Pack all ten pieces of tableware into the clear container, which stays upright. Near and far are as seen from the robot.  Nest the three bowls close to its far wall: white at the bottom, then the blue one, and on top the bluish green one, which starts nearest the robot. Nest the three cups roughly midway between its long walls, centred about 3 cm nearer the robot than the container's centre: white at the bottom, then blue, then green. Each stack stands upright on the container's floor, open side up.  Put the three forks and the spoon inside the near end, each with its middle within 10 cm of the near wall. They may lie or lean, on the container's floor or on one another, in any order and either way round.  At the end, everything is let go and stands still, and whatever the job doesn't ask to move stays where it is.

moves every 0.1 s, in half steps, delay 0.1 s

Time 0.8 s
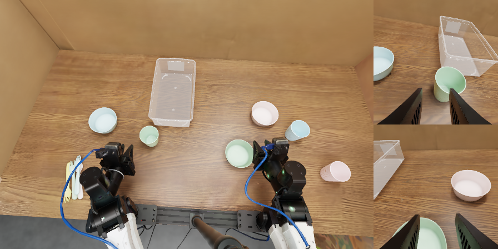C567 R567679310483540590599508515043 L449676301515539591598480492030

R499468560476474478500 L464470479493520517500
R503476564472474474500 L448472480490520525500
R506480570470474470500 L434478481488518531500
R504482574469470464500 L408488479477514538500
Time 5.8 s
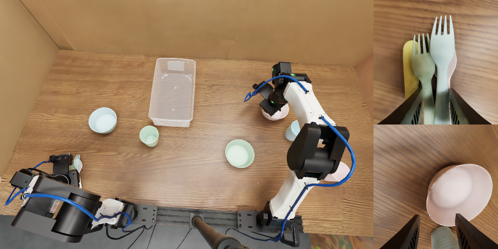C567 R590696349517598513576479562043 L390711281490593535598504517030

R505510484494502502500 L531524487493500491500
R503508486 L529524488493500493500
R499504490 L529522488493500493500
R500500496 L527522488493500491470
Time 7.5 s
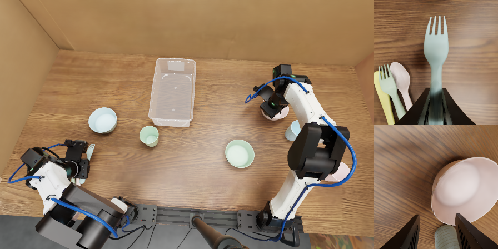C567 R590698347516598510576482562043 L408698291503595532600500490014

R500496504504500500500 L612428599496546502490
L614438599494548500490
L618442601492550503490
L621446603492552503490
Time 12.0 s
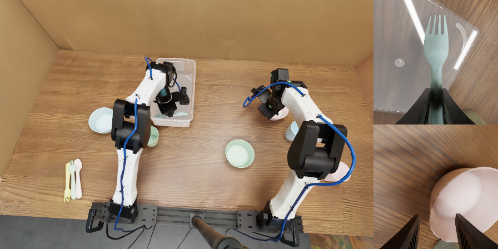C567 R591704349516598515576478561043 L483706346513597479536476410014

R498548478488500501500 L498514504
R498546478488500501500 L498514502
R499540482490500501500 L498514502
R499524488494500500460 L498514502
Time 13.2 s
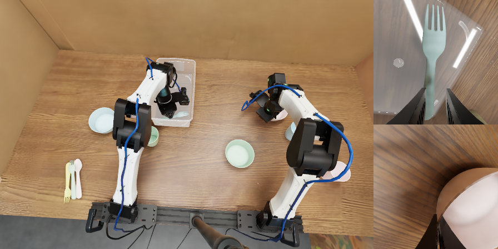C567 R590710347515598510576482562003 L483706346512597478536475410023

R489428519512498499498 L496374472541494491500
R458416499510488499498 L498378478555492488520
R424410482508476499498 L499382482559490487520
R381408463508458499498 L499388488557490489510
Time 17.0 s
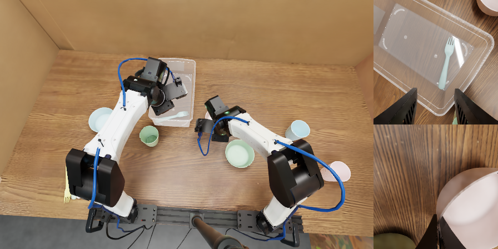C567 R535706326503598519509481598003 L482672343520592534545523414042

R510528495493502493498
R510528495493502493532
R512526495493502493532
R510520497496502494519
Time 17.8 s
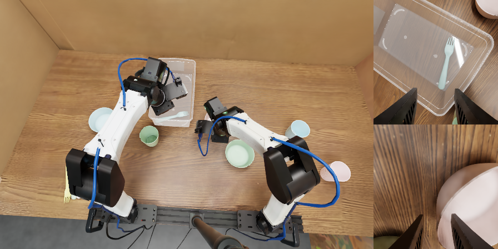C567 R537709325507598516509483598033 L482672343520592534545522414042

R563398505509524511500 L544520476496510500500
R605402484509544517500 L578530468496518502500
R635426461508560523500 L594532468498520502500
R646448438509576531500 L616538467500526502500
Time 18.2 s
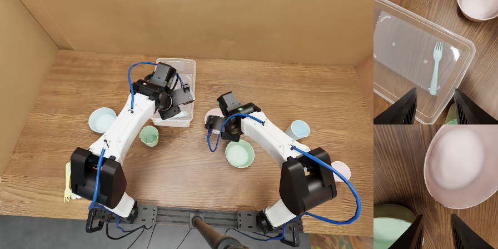C567 R549698323507598518523481596033 L491675339523592531537521410042

R643458434511586537500 L626546464498530502500
R632460439519594541540 L638552465498534502500
R622460442523598540540 L644552468500538502500
R612464447529598538539 L642550471500538502500
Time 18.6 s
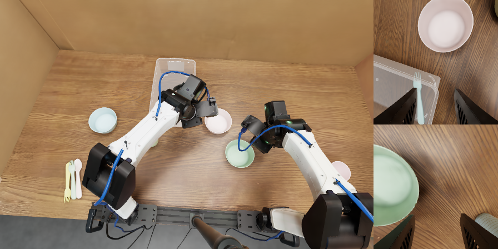C567 R575693312503598521566482573063 L513680331529592525518521404042

R611466453533598535521 L640544473502536500500
R609468453537598531510 L615548481504528498500
R609470453538598529500 L591552489504522498500
R609470455540596523500 L552554498502512500500
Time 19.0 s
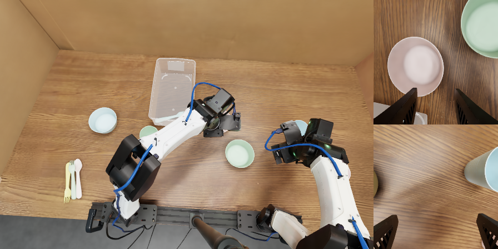C567 R594689305505594533594484531093 L532687324533592520501520402042

R613472455542596519500 L527552506
R623472452541596513500 L513538509
R630474447541598509500 L502534502
R636482447539592505500 L500532502496502506500
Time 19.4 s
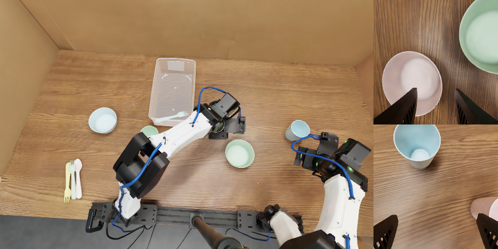C567 R619685297525585546594489469093 L538692324536591520497522403042

R640490445534588503500 L502530502498502506500
R627496452528570500500 L502530504
R611496461524556498500 L502526504
R566502477518534497500 L502516506500500502500
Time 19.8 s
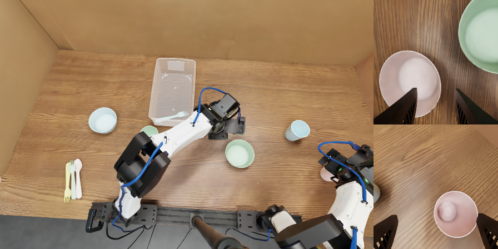C567 R642684290547576545573496431093 L537693324535592519497521402042

R531512487514520497500 L503500512
R509510493510510499500 L503492510
R501510492504508502500 L503492510
R503500492504506502500 L503492510
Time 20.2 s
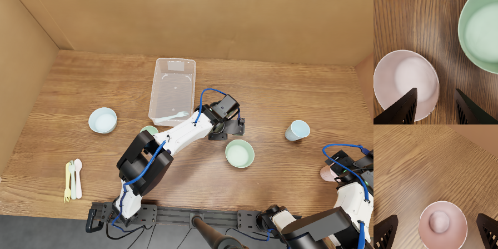C567 R648686289553573544566498425093 L537695324534592518496521402042

R506496494504506500500 L503492510
R504496494504506500500 L503492510
R504496494504504500500 L503492510
R504496494 L503492510
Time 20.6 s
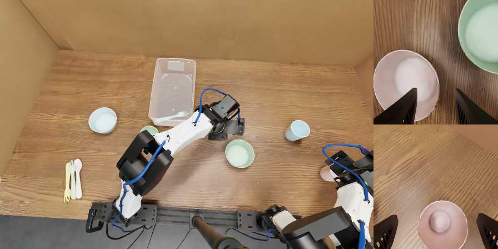C567 R648686289553573544565499424093 L537695324534592518496521402042

R504494496 L503492510
R502494500 L503492510
R500494502 L500494506
R500494502 L500498504
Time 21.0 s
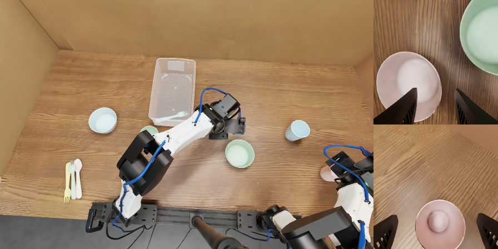C567 R649686288553573544564499423093 L538694324535592519496522402042

R500494500
R500496500
R500496500
hold
hold
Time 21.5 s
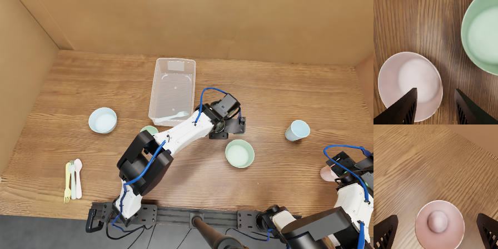C567 R649686288554572544563499423093 L538694325535592519496522403042

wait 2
L490526497498494502500
L481550493496486504500
L477570490494484506500
L473586484491484509500
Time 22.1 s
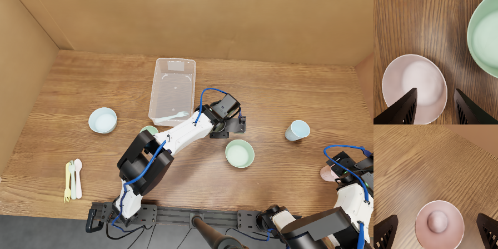C567 R649685288554572544563499423093 L539695326536591522498525403042

L479576486493486507500
L483562487494490504500
L485544489494492504500
L485534489494494504500
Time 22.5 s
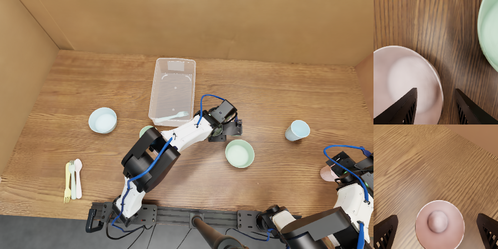C567 R649686288554572544563500423093 L538705327534591523503524403042

L485526487494496502500
L487522487496496502500
L487520485494496502500
L485520485494496502500
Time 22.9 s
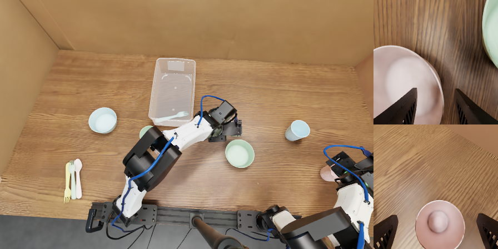C567 R649686288554572544564500423093 L538706327534591524503524403042

L485518485494496502500
L487518485494496502500
L487518485494496502460
L489512489496498502460
L494504494498498500483
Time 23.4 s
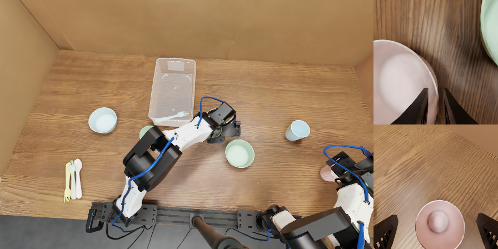C567 R649686288554572544564500423093 L537708326533592523504523403011

L496502494
L496502494
L496502494
L496500494
L498500494
L508456505504500496498
L518410519509500489498
L509368533513498487498
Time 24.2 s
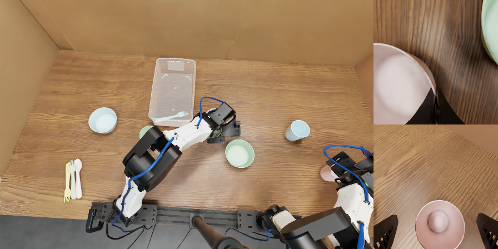C567 R649686288554572544564500423093 L536708325532592522505522403003

L506326552519496482498
L484296574521498482498
L457292588521500486498
L428330604519506490498
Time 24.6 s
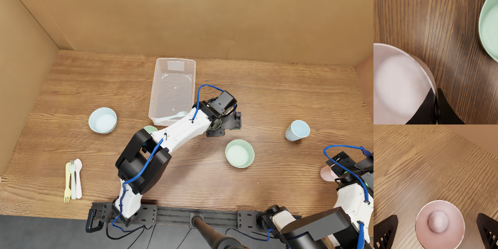C567 R649686288554572544564500423093 L532691330530593522508521403003

L413366611520514496498
L401394618520520498498
L400412624522524498498
L395448623518526501498
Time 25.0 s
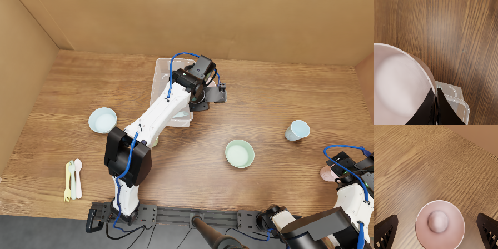C567 R649686288554572544564500423093 L515672347529591528509527404003

L391470615514528503498
L396492607514530501498
L404504602516532499498
L432528582514532499498
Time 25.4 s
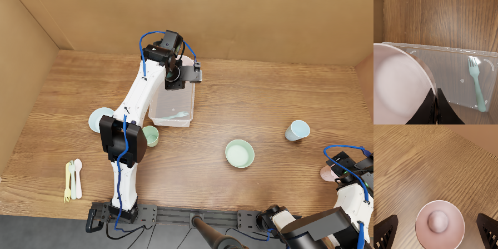C567 R649686288554572544564500423093 L494670367528591530503530405003

L455546566512532499498
L487538541510526499498
L508524525510522497498
L515496515512516497498
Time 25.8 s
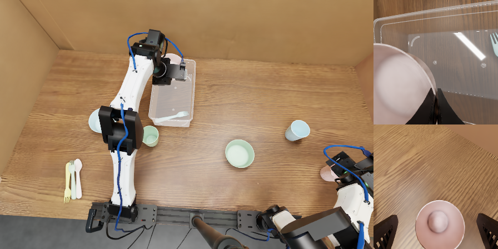C567 R649686288554572544564500423093 L484680376529591528494532405003

L512490505508512495498
L508492497504508498498
L510488499504508496498
L510484501504506496498
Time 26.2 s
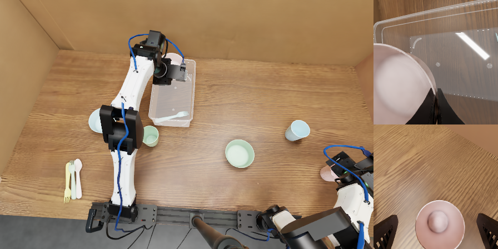C567 R649686288554572544564500423093 L484682377530591529491533406003

L508482501506506496498
L506484504506506498498
L506484502504504498498
L502486502
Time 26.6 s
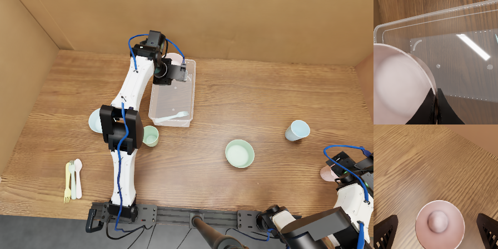C567 R649686288554572544564500423093 L485682377532590529489534407003

L502486502
L500486502
L500486502
L500486504
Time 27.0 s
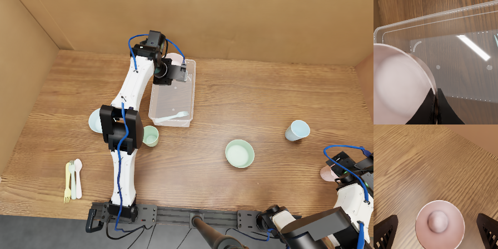C567 R649686288554572544564500423093 L485681377533590529489534407003

L500488504
L500492502
hold
hold
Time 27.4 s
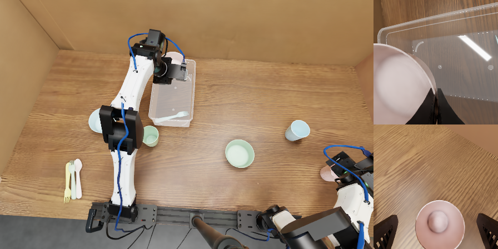C567 R649686288554572544564500423093 L485680377533590530489535407003

L502530502496504502498
L506564506490508503498
L512590505488512505498
L518618503482514505498
L514630499481512508498
L512624501483508507498
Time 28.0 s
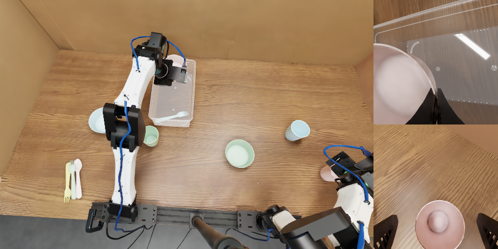C567 R649686288554572544564500423093 L486688378533591526485532406003

L512604501487506507498
L508590503489504507498
L506574502491504507498
L504566500493502507498
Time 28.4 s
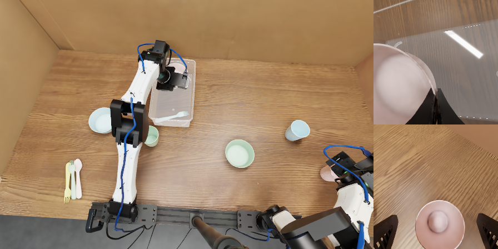C567 R649686288554572544564500423093 L487699379532593520482526405003

L504554498493502507498
L504548498494502506498
L504548494493502507498
L503548492493502507498
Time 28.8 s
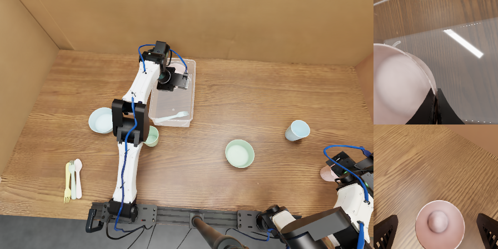C567 R649686288554572544564500423093 L487700380531593520482526405003

L503548492492502505498
L501548492492502505498
L502542494492502505532
L500530494494500504532
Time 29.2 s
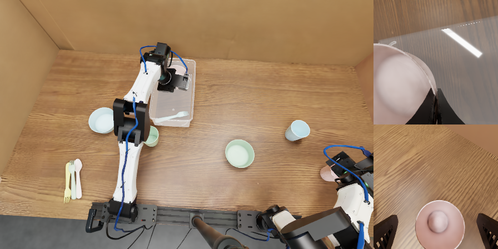C567 R649686288554572544564500423093 L487704379530594518481524405009

L500512498498500502519
hold
L498464502506500500500
L498430504510500497500
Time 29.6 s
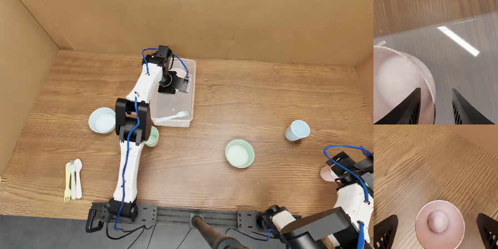C567 R649686288554572544564500423093 L487707379529594516481522404034

L490394495512492497500
L481360487514486495500
L443344466508462495500
L407356441498438494500
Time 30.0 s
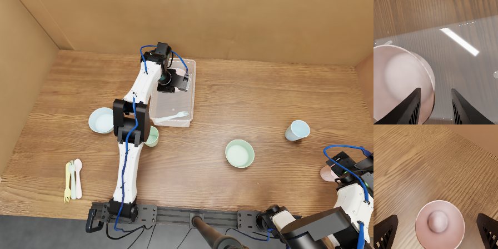C567 R649686288554572544564500423093 L486698377529594518483523404034

L386396431492424495508
L378432432492418495508
L386458433496418496500
L394470428498418496500
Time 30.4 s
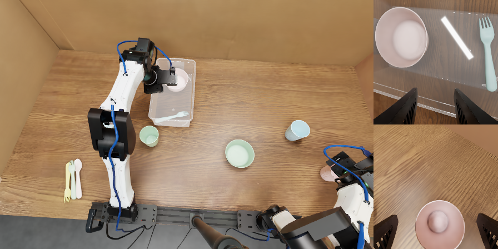C567 R649686288554572544564500423093 L474684368524594523510522403041

L385474423502410496500
L375478420504402494500
L360486411504394494500
L354494407504388496500
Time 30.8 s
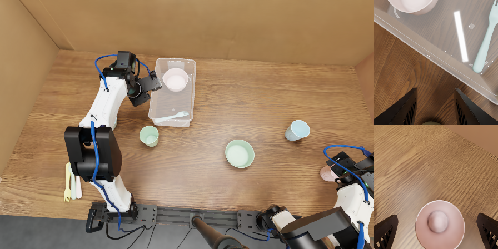C567 R649686288554572544564500423093 L455683355513594532553521418041

L356512401502390496500
L362526401502396498500
L385540419504414498500
L407548437506432500500
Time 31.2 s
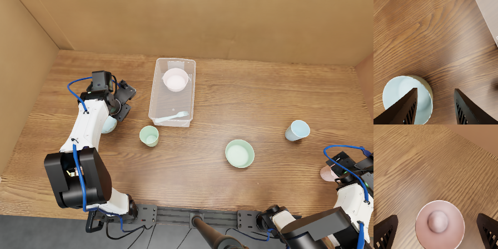C567 R649686288554572544564500423093 L434688341496593535587521456041

L445538466506456500500
L473526484506474500500
L488508495506486502500
L491506489502490500500
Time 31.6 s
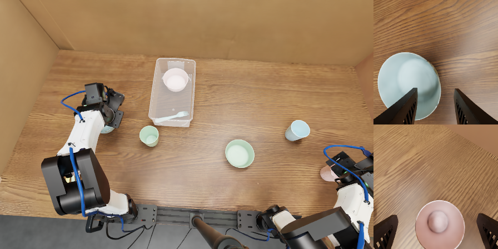C567 R649686288554572544564500423093 L426694338489592538594522475041

L493504485500492500500
L493504487500492500500
L493504485500492500500
L493504485500492500500
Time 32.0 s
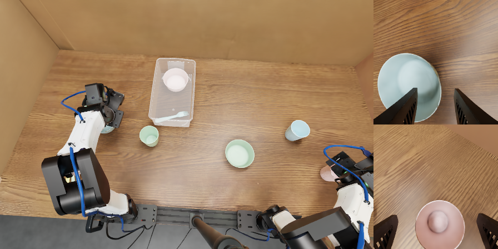C567 R649686288554572544564500423093 L426695338489592538595522476041

L493498489500494500500
L492490497
L492488499
L496490498
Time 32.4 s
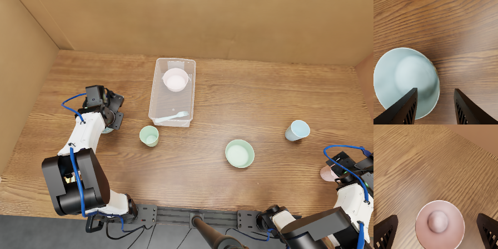C567 R649686288554572544564500423093 L426696337488592537595521478041

L498494498
hold
hold
hold
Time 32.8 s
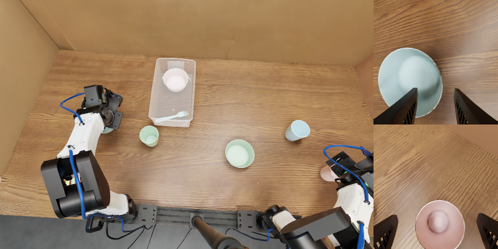C567 R649686288554572544564500423093 L425694337487592538595522479041

hold
L499528490496500498500
L497552482494498498500
L495562486
L497562492
L500558498
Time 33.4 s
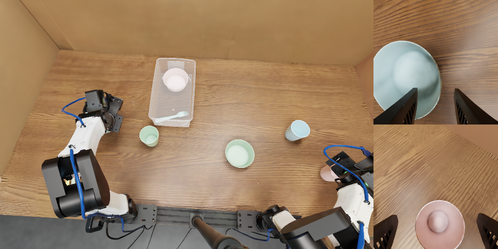C567 R649686288554572544564500423093 L425699335487591538596522480041

L502554500496502498500
L502544502
L502536500
L502530500
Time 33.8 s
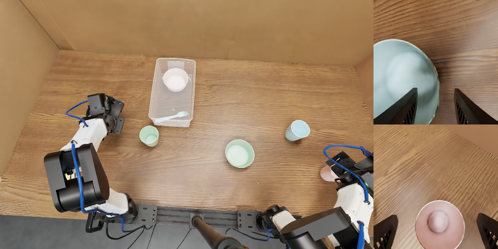C567 R649686288554572544564500423093 L424704336487591539596522481041

L502524500
L502522500
L502520500
L502520500
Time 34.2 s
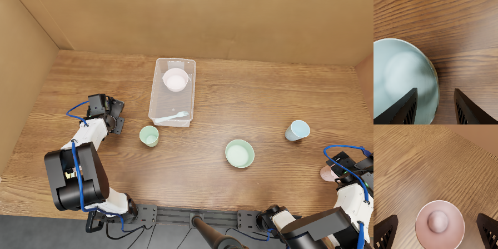C567 R649686288554572544564500423093 L424705336487591538596522481041

L502516500
L500508502500502500460
L500502504500502500460
L500500500500502500484
